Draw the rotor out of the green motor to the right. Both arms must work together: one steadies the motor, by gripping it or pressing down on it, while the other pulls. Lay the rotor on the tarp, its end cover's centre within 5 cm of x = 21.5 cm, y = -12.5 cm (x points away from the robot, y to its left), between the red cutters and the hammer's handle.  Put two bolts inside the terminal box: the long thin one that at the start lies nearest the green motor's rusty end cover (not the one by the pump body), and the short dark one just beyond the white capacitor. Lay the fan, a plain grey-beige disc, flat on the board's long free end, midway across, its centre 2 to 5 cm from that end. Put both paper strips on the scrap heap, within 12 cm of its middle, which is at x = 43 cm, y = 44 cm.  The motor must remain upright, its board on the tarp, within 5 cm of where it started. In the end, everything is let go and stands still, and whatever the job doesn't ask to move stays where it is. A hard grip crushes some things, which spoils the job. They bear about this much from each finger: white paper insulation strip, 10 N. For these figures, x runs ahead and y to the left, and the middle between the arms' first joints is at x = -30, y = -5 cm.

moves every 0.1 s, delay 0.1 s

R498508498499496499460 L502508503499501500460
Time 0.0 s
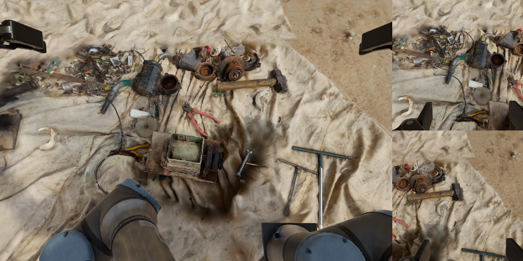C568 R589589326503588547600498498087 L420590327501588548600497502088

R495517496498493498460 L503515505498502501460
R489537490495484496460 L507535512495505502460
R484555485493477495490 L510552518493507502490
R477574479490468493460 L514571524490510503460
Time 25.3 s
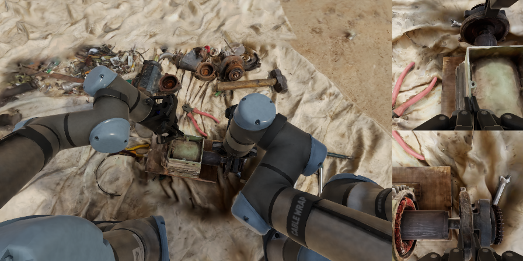C568 R528684300497600498599503486012 L489679318553584491486498401004

R491500502
R493499503
R495498502
R496498502
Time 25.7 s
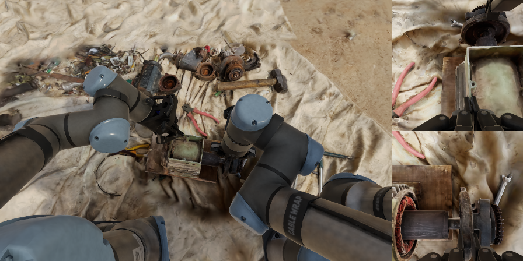C568 R527685300497600497599502486012 L489679318553584491486498401004

R496498502
R496498502
R497498502
R498498501
hold
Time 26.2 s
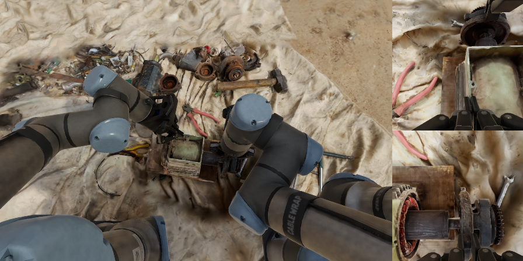C568 R527684301497600498599503486012 L489679318553584491487498401004

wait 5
R503502500
R504504501501500501490
R506504501
R508504500
R507503500
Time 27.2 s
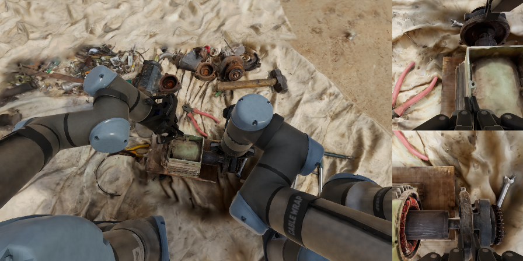C568 R527684301496600498599504486012 L489679318553584492487498401004

R505502500
R503501500
R502501500
hold
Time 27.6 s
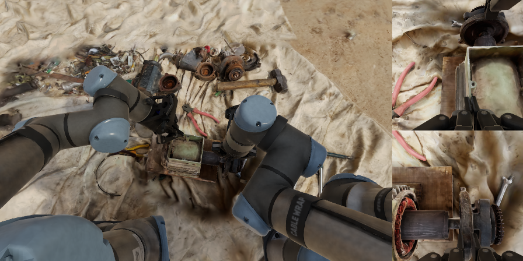C568 R528685301495600499599505486012 L489679318553584492487498401004

hold
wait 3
R504500500
R509499500
R514499499
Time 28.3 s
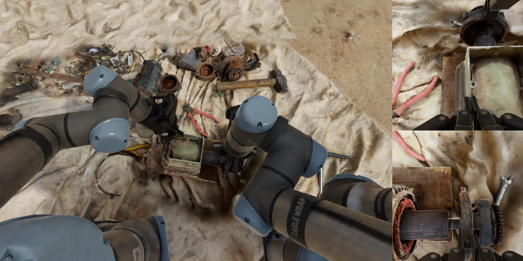C568 R529685301495600499599505486012 L489679318553584492487498401004

R518499498
R523498497
R526498496
R530497496
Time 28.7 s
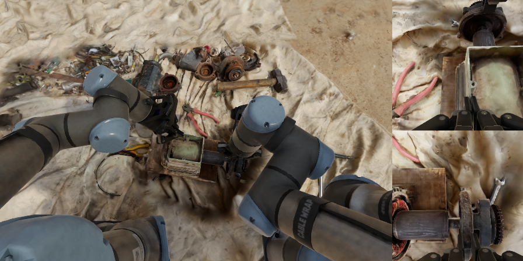C568 R532685301495600499599505486012 L489679318553584492487498401004

R533496495
R536493494
R538490494
R536488494
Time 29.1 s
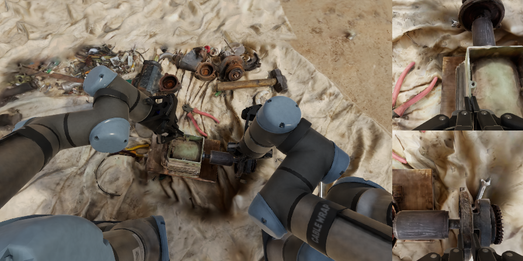C568 R540683300495600499599505486012 L489679318553584492487498401004

R534486494
R525489495
R516493497
R509496498
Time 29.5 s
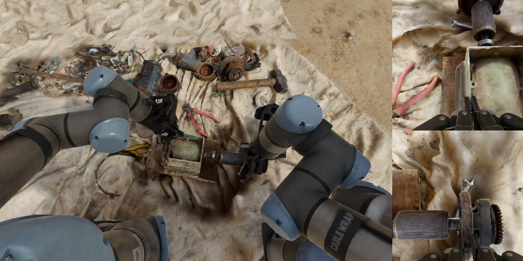C568 R548680299495600499599505486012 L489679318553584492487498401004

R505498499
R502499499
hold
hold
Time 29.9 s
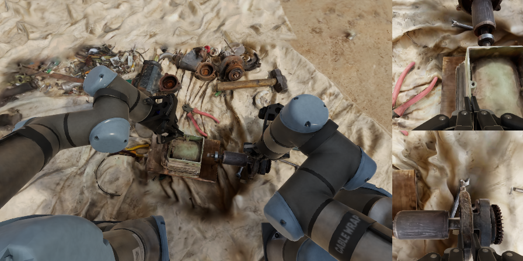C568 R550680299495600499599505486012 L489679318553584492487498401004

hold
hold
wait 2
R501499508 L500500500500500500518
R503498516 L500500500500500500518
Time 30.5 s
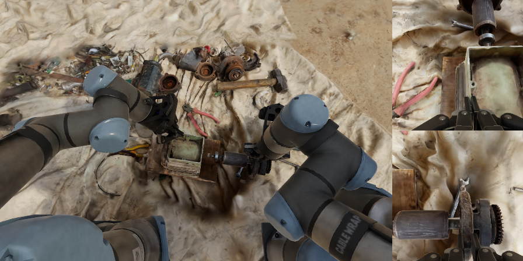C568 R550680298495600499599505486013 L489679318553584492487498401004

R506495530 L500500500500500500518
R508493542 L500500500500500500518
R507493551 L497493500500500500514
R506492557 L494485499
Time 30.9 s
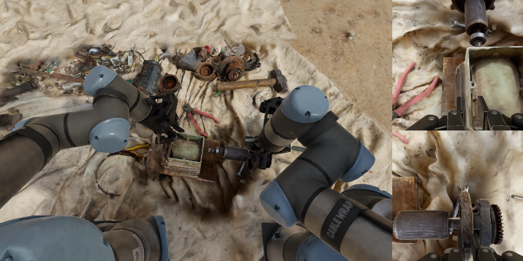C568 R551679304495600499599504486013 L489679318553584492487499401022

R498494560499502498490 L484478504
R490496562499504496490 L475474509
R479499562498506494490 L457480522500500500540
R470501561498508492490 L442487533500500500540
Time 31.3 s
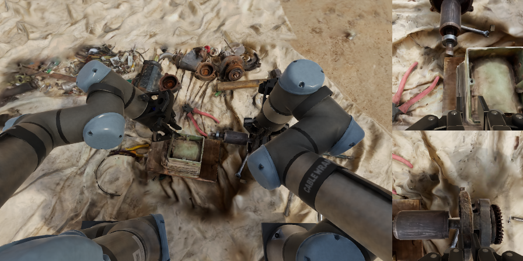C568 R550677318496600498599503485013 L486674319553584492487499401022

R463503559497509491490 L437500537498494502540
R458504558497510491490 L438510537496487503540
R456504557497510490490 L449515529493476506540
R455505557498511490490 L461517522491466509540
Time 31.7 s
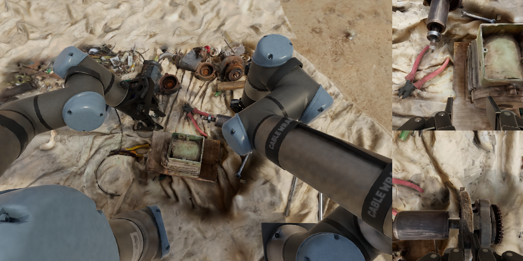C568 R543677331502600497598497479013 L474673326553585493489498401043

R455505556498511490490 L470517517489458511531
R454506556498511490490 L477518512488454512525
R458511552497512489490 L480519510487451513523
R462516548496513488490 L482519509487450513514
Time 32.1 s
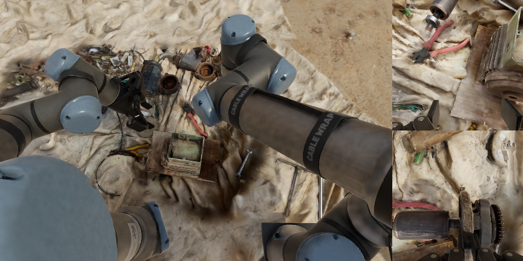C568 R531678346511599494594488469013 L464677332546589502523490403079

R469523542496515486490 L484520508487450513500
R474529538495517485490 L484521507487449513500
R481531528496514487490 L485522506487449513500
R487532521497511490490 L485523506488449513500
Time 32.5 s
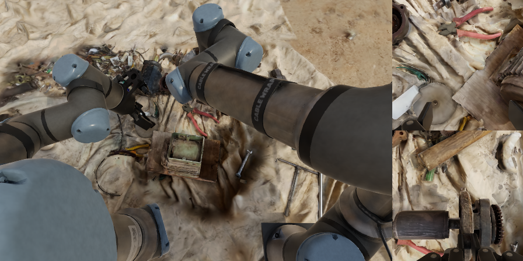C568 R523683357520597489588477459013 L460681334534594508561485423088

R492529512498507493490 L485523506488449513500
R496526507499504496490 L485523505488449513500
R498521503 L485523505487449513500
R500517501 L485523505487449513500
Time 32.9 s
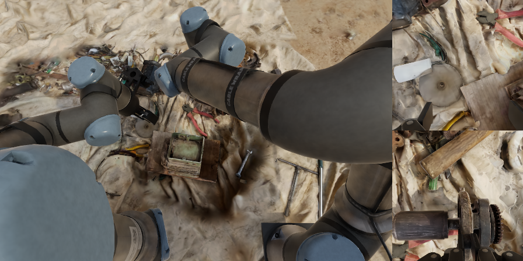C568 R520690361525596485583470453012 L457687336520598510589486457088

R500514500 L485522506488452513500
R501512500 L486520506489456512500
R501509499 L489517505491464510500
R501507499 L491513503493472508500
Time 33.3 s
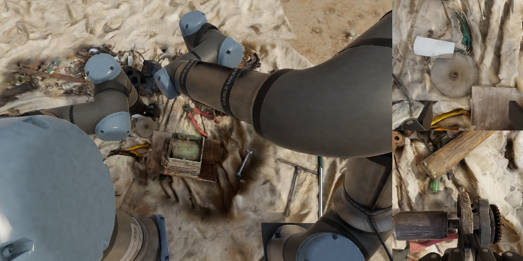C568 R520693362526595485583470452012 L454691337508600505599493492088

R501507498 L494509501495481506500
R501507498 L496506500497489504500
R501507498 L498504500498494502500
R501507498 L499503500499497501500
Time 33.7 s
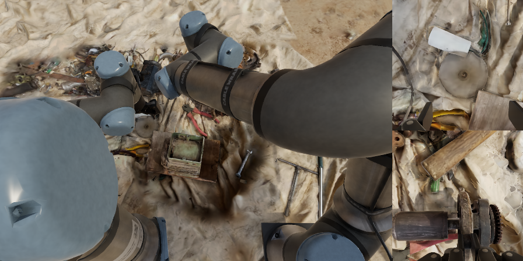C568 R520693362525596485583471452012 L452694338501600501599499515088

R501507498 L499502499
R501507498
R501507498
R501507498
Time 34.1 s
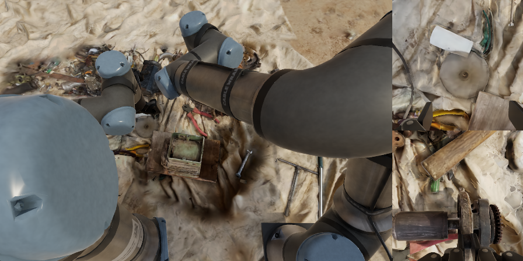C568 R520693362525596485583471452012 L452694338500600500598500517088

R501507498
R501507498
R501507498
R501507498
R501507498
R501507498
R501507498
R500504499500500499514 L500505505
R499501499500500499514 L499511510
R499501499500500499514 L497525520
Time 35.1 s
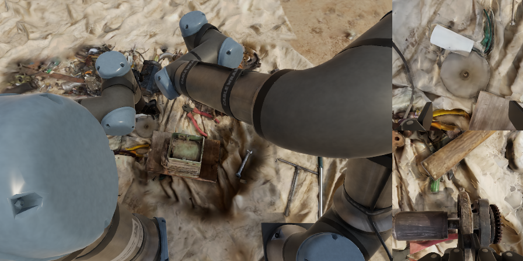C568 R520693362525596485583471452012 L452695338500600500599500517088

R499501499499500500514 L495536529
R500501499499500500506 L495545534
R501502498 L494550536
R500495499 L495548530
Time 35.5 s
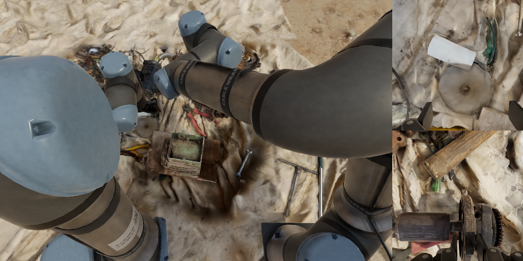C568 R519692362525596486583471452026 L451701342500600500599500517088

R498487501 L497545523
R499475503 L498541514
R499463505 L499537507
R519463504500500499495 L500530502
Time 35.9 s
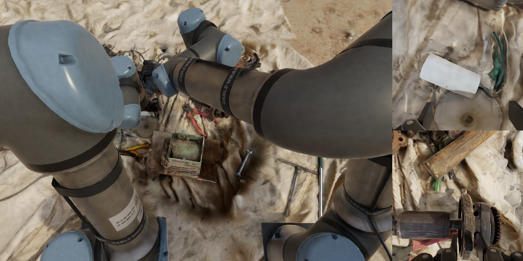C568 R519691362525596485583470452026 L450712349500600500599500517088

R539466503500500499495 L500523500
R565472502500500499495 L501518498
R584476501 L501514497
R597486500 L501510497
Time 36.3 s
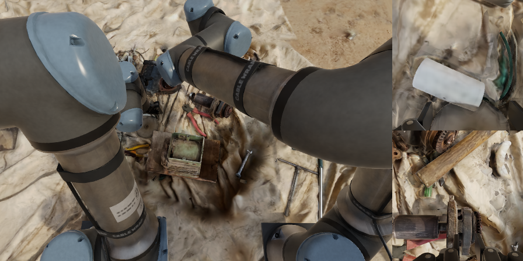C568 R526681363526595485583470452021 L449720350500600500599500517088

R605493499 L501506498
R589502500505498511500 L501504499
R572508500511497523500 L501502499
R553514500516496534500 L501501499500500500486
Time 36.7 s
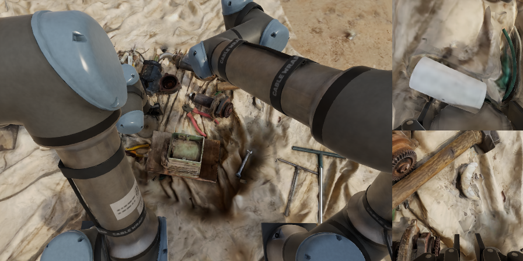C568 R549679364523596486583473452021 L449721349500600500599500517088

R541516500520495541500 L500501499500500500486
R533519501522495544500 L500501500500500500486
R529520501524495546500
R527522501524495547500 L500500500500500500491
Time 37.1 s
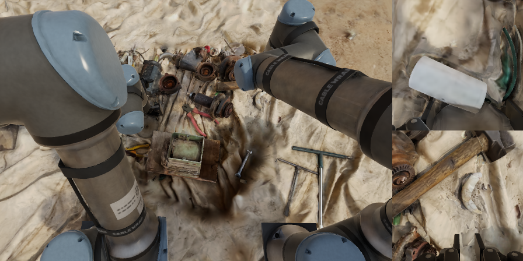C568 R559683365492600500588507453021 L450722349500600500599500517082

R526523500525495547500 L500500500500500500493
R526525500524494547500 L500500500500500500494
R526525499525495547500 L500500500500500500495
R525524499523495545500
